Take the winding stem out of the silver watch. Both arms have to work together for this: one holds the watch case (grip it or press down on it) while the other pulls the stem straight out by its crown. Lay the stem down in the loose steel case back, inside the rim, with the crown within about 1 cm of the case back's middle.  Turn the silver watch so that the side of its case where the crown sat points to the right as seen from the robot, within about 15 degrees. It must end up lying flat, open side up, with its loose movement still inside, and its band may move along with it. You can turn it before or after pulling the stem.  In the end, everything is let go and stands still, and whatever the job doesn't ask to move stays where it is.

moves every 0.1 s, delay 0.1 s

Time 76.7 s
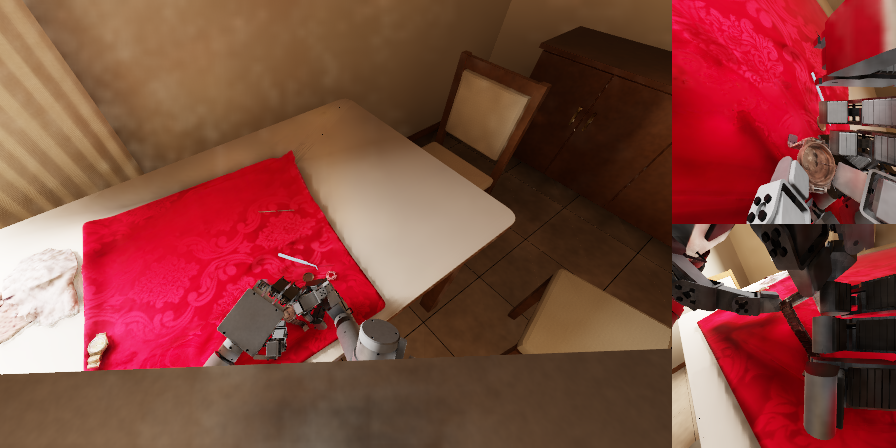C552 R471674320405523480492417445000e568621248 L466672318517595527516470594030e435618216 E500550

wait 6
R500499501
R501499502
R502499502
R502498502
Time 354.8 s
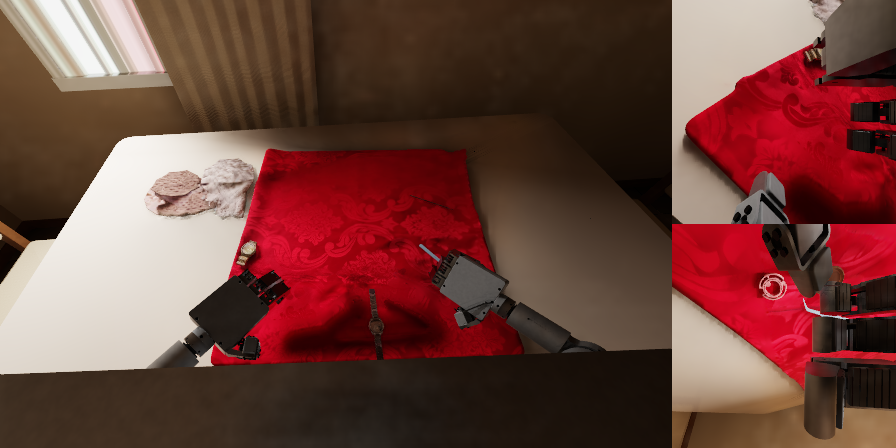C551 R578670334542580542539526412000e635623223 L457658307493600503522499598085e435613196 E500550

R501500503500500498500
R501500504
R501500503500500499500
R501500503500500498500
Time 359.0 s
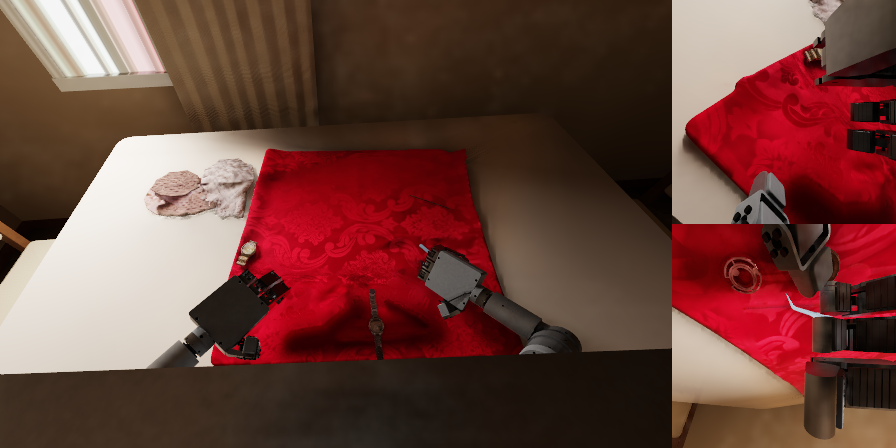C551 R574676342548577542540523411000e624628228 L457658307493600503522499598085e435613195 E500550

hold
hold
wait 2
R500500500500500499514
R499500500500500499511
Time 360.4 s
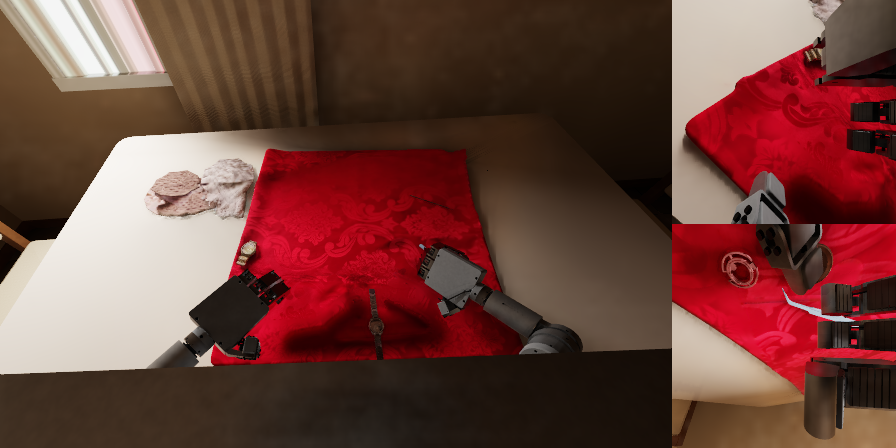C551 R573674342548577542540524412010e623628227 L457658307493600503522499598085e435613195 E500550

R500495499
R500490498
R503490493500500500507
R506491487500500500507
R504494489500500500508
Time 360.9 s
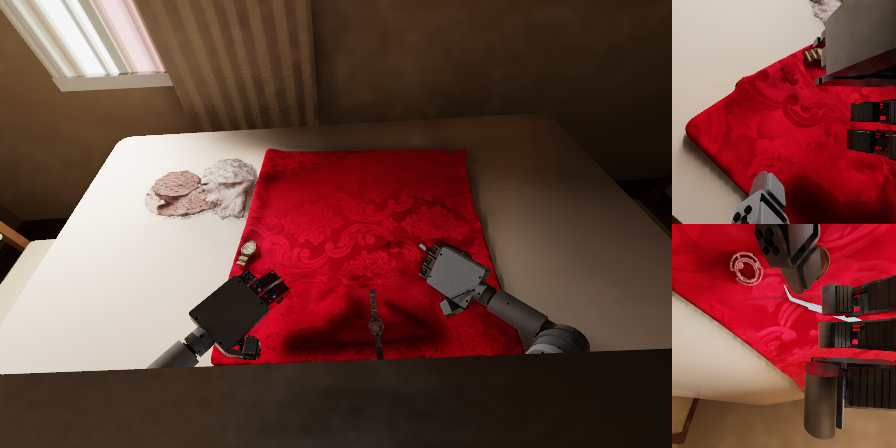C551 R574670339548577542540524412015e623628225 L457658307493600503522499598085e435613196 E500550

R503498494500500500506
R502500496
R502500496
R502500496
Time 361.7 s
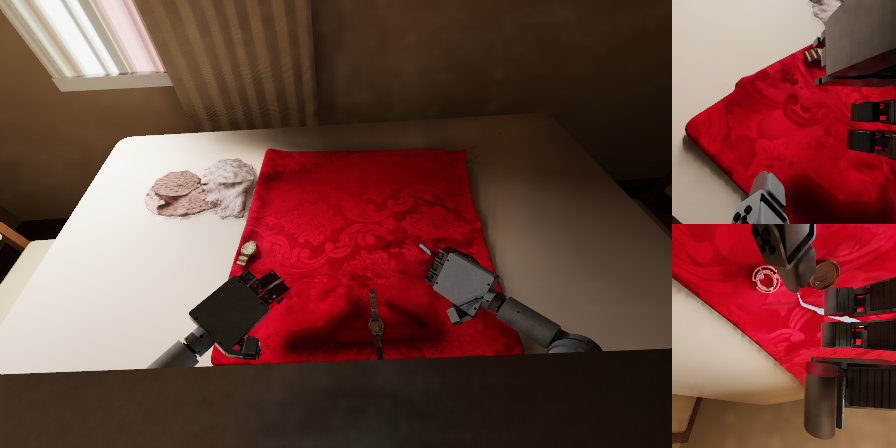C551 R576669336548577542540523411020e625627221 L457658307493600503522499598085e435613195 E500550

R501500498
R501500498
R501500498500500500506
R501499498500500500506
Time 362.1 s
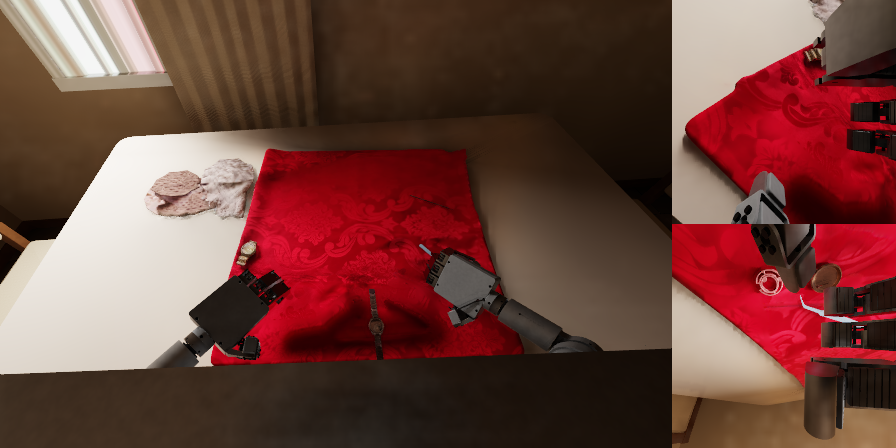C551 R576669335548577542540523411023e625626220 L457658307493600503522499598085e435613195 E500550

R502500498
R502500498
R501500497
R501500497
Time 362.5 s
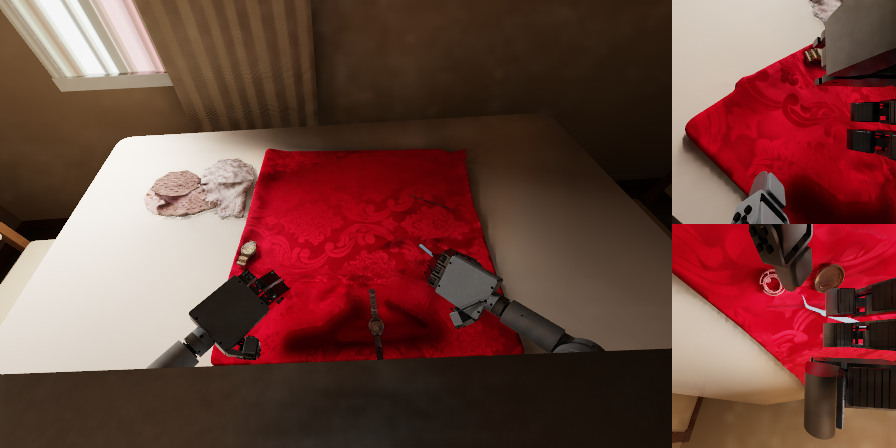C551 R577669334548577542540523411025e626626219 L457658307493600503522499598085e435613195 E500550

hold
hold
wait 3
R500494501
R500488503
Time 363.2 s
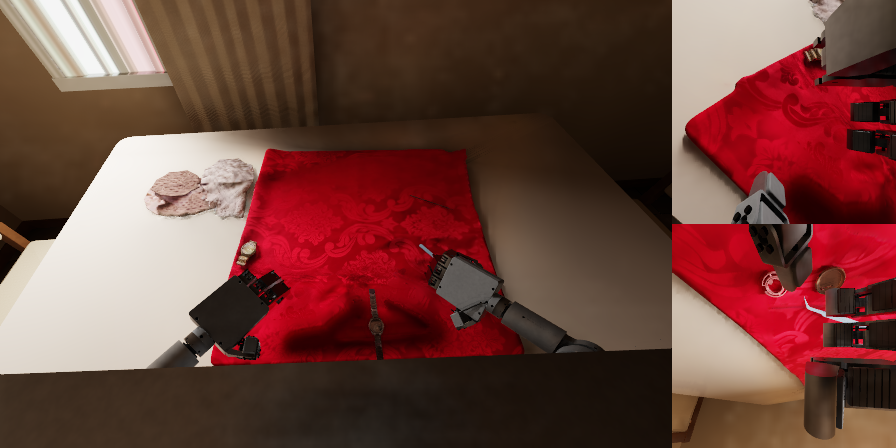C551 R577668334548577542540524412025e623626218 L457658307493600503522499598085e435613195 E500550

R501488500496506502512
R502491496493512505512
R501494495494512505514
R502498495495510504511
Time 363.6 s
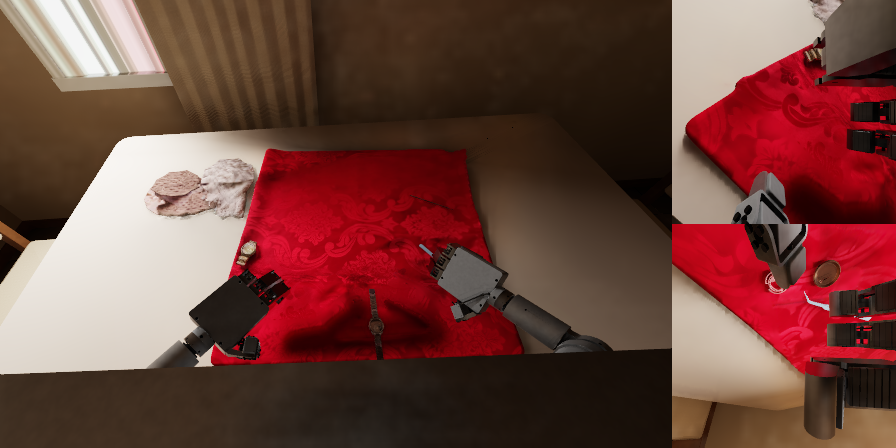C551 R578664333549582530528518406040e611628214 L457658307493600503522499598085e435613195 E500550

R502499496496508504505
R501500497497506502500
R501500497497506502510
R501500496497506503510
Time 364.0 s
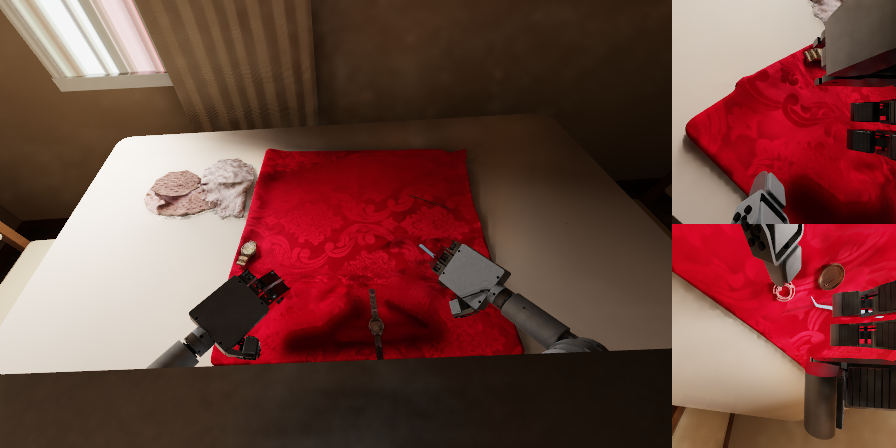C551 R578663331548585521517514402049e598627212 L457658307493600503522499598085e435613195 E500550

R501500497497505502505
R501500497497505502500
R501500498497505502500
R501500498498504502500
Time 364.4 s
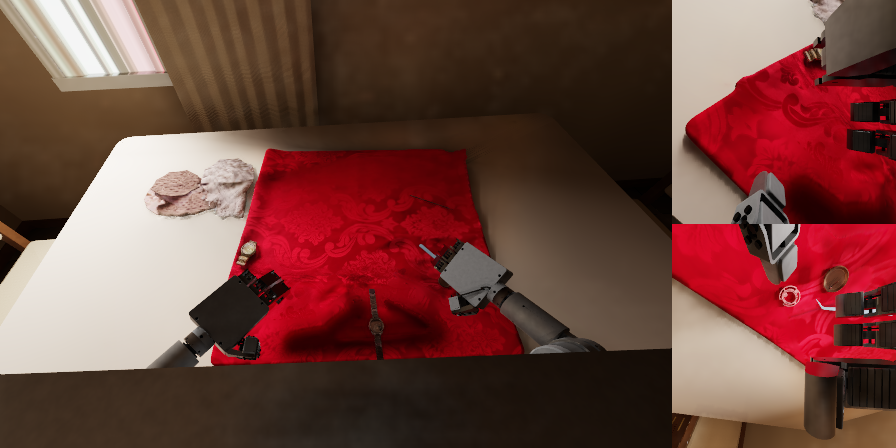C551 R579663330547587513509510401053e590626211 L457658307493600503522499598085e435613195 E500550

R501499498498504502510
R501500497497504502510
R500500497498504501505
R501500498498504501500
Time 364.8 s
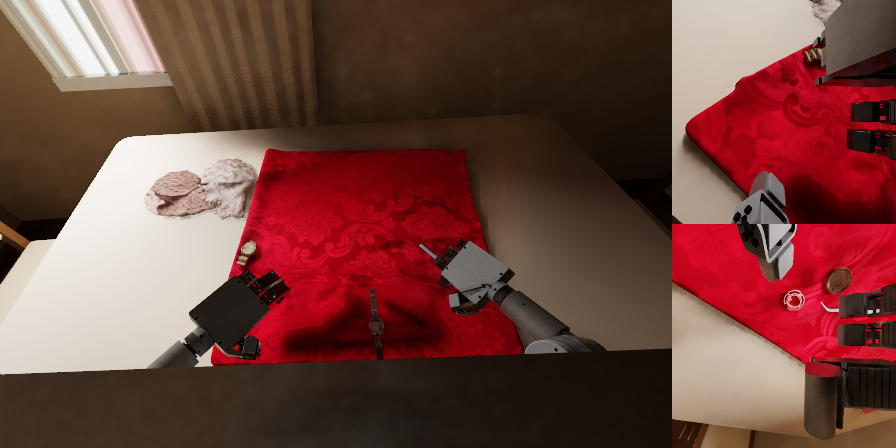C551 R579663329545589508503507400062e583625212 L457658307493600503522499598085e435613195 E500550

R501500498497504502500
R500500499498503501500
R500500499499503501510e498499499
R501500497498504502510e498499499
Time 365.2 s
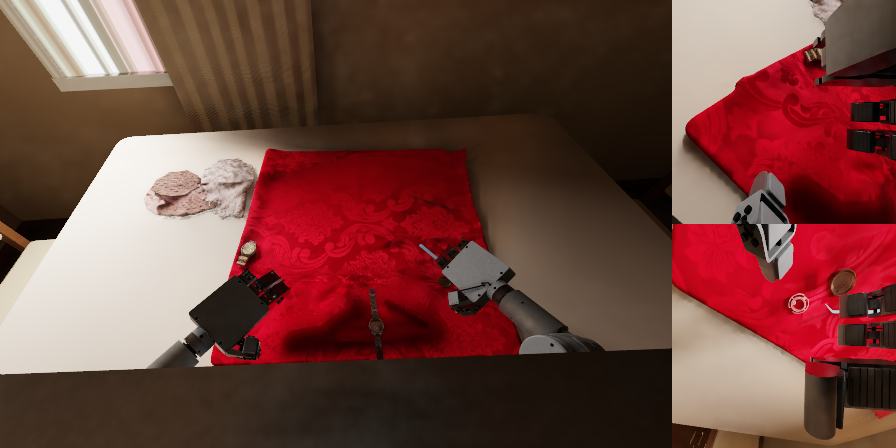C551 R579663328543590502497503400067e579624212 L457658307493600503522499598085e435613195 E500550

R502499498499503500505
hold
hold
hold
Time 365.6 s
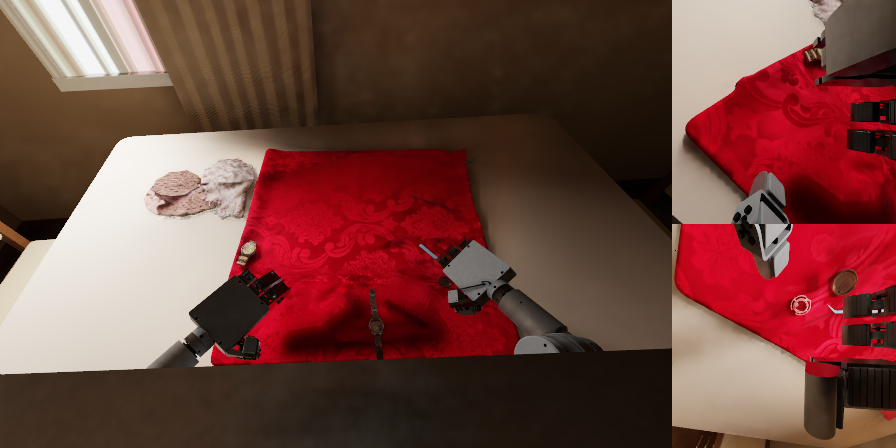C551 R580663327543590500495502400071e577623212 L457658307493600503522499598085e435613195 E500550

hold
R498503501
R497505502
R498503502
R499503501e508503500
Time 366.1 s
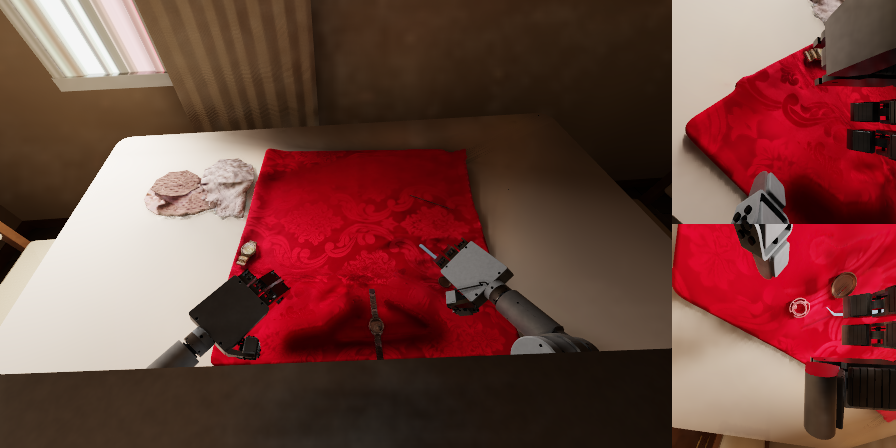C551 R579664327543590500495502400071e578623212 L457658307493600503522499598085e435613195 E500550

R498504501e510504500
R498504502500499500500
R498504502
R499503501
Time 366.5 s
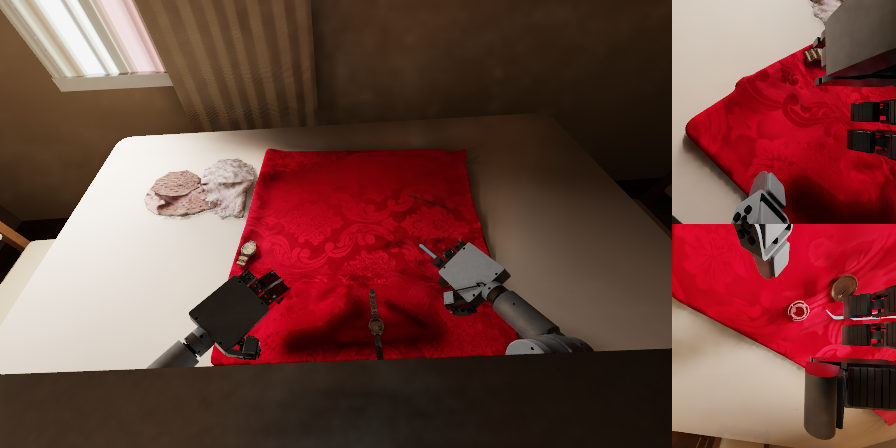C551 R578666328543591500495502400071e580624212 L457658307493600503522499598085e435613195 E500550

R499502500
R499502501
R500503501
R500503500
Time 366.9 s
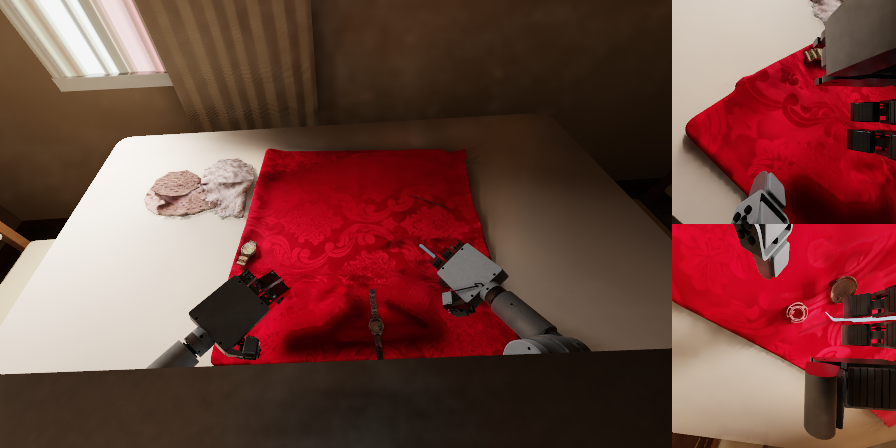C551 R578667328543591500496502400071e580624212 L457658307493600503522499598085e435613195 E500550

R499503500
R499503500
R500503500
R500502501
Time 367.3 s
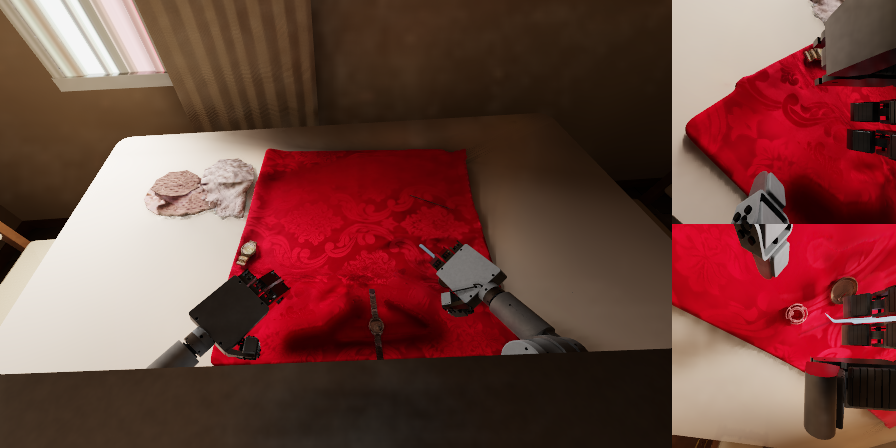C551 R578668328543591500495502400071e581624212 L457658307493600503522499598085e435613195 E500550

R499502501
R499502500
R500503500
R500503500
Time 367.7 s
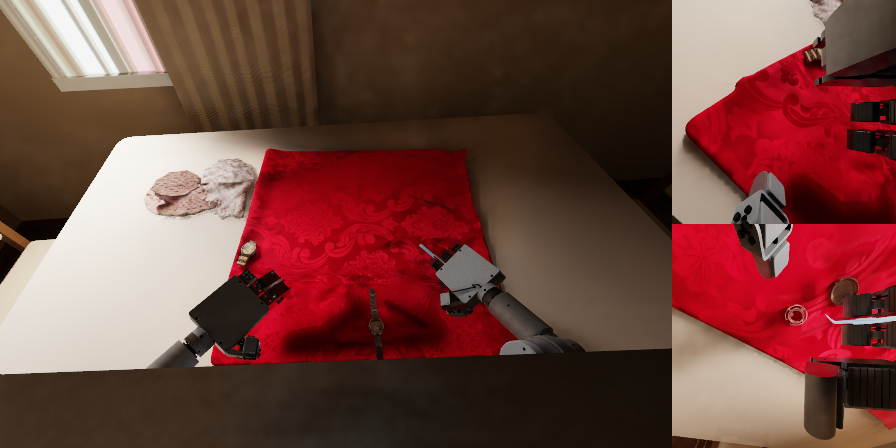C551 R577669328543591500496502400071e581624212 L457658307493600503522499598085e435613195 E500550

R500502500
R500502500e506502499
hold
hold
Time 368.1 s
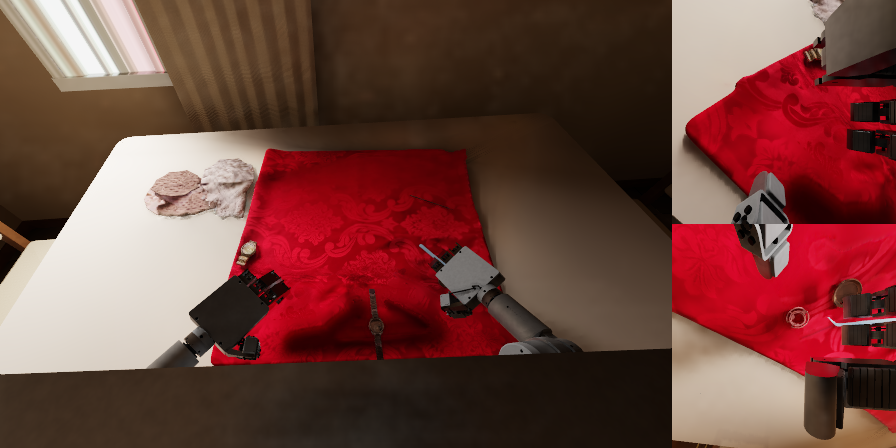C551 R578670328542591499495502400071e582625212 L457658307493600503522499598085e435613195 E500550

hold
hold
R500501501
R500501502
hold
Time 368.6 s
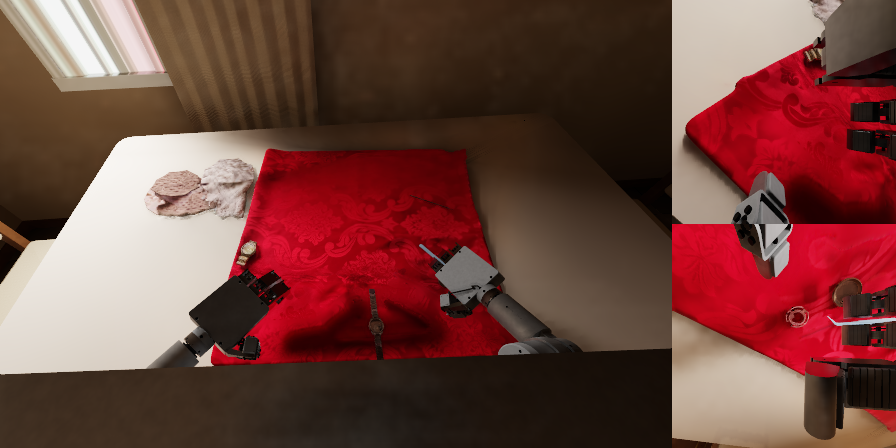C551 R577670329542591500495502400071e583625212 L457658307493600503522499598085e435613195 E500550

hold
R500502500
R500503500
R500502500
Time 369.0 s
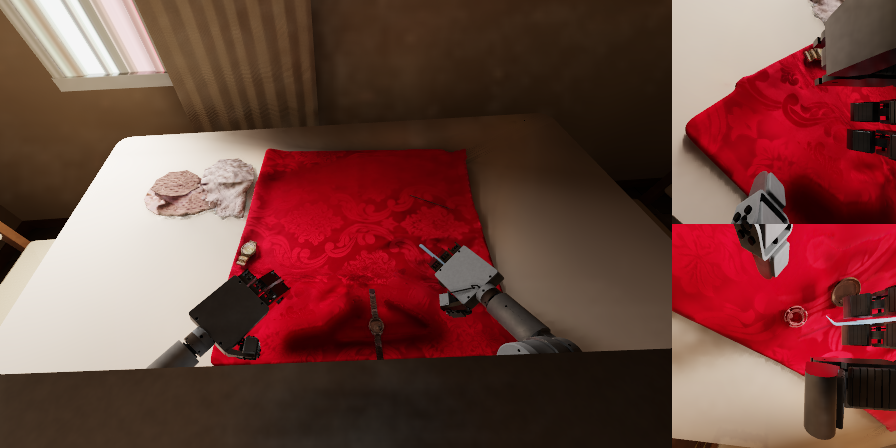C551 R577671329543590500495502400071e583625212 L457658307493600503522499598085e435613195 E500550

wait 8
R501501500
R501502500
R500502500
R500502501
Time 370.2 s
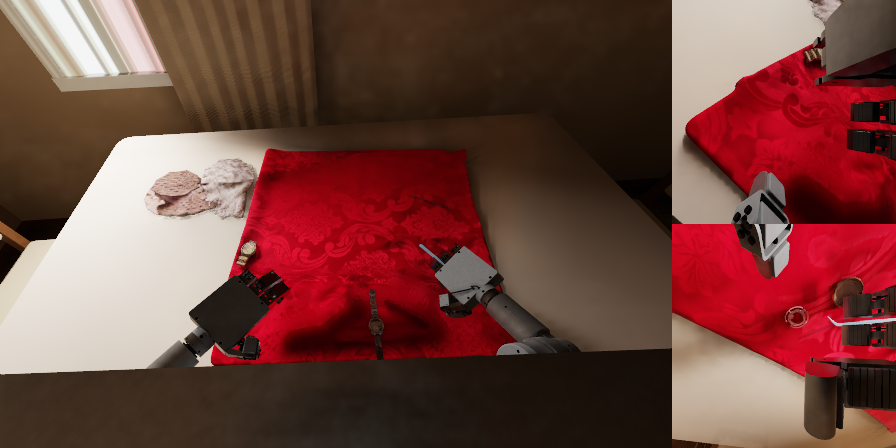C551 R578671329543590500495502400071e583625212 L457658307493600503522499598085e435613195 E500550

hold
hold
hold
hold
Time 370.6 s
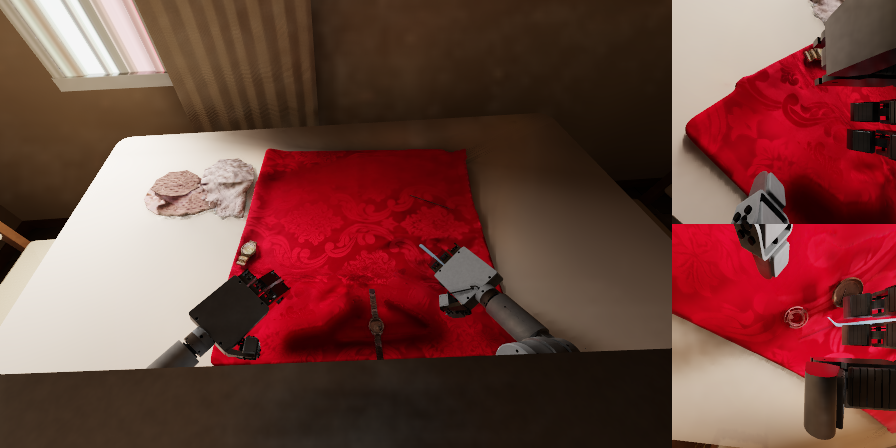C551 R578672329543590500495502400071e583625212 L457658307493600503522499598085e435613195 E500550

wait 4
R500501499
R501501498
hold
hold
hold
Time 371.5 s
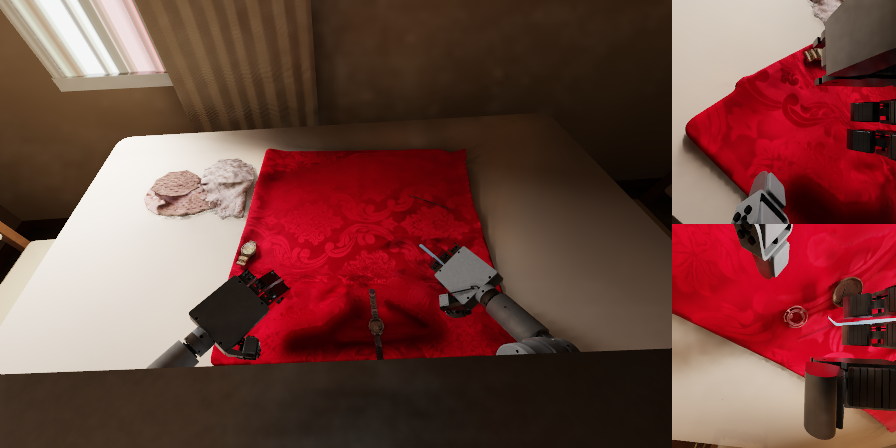C551 R578671329542591500495502400071e584625212 L457658307493600503522499598085e435613195 E500550

hold
hold
hold
hold
hold
hold
hold
hold
R500501500
hold
hold
hold
hold
hold
hold
hold
hold
hold
hold
hold
R500501500
hold
hold
hold
hold
hold
hold
hold
hold
hold
hold
R500501500
hold
hold
hold
hold
hold
hold
hold
hold
hold
hold
hold
R500501500
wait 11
R500501500
hold
hold
hold
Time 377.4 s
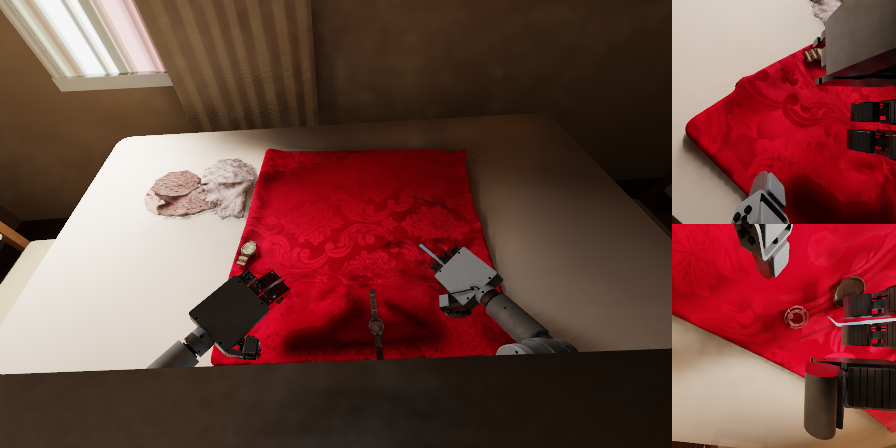C551 R578672329542591500495502400071e584625212 L457658307493600503522499598085e435613195 E500550

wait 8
R499501500
R498501499
hold
R498500499
hold
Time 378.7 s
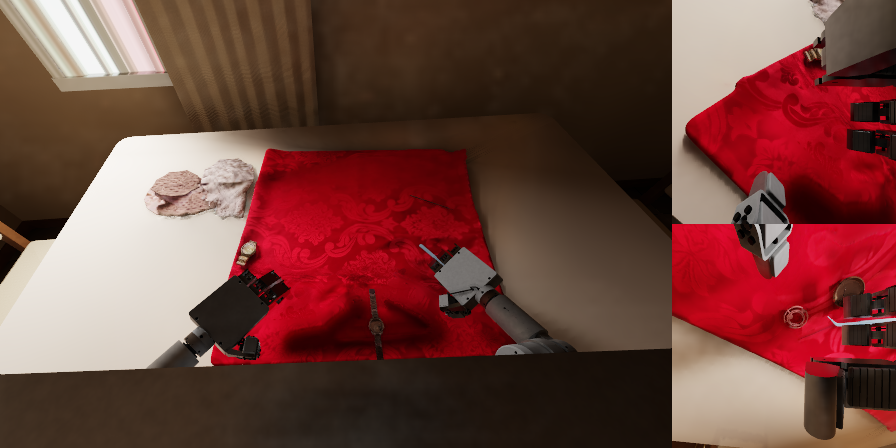C551 R578672329543590501495503400071e584625212 L457658307493600503522499598085e435613195 E500550

R498500500
hold
hold
hold
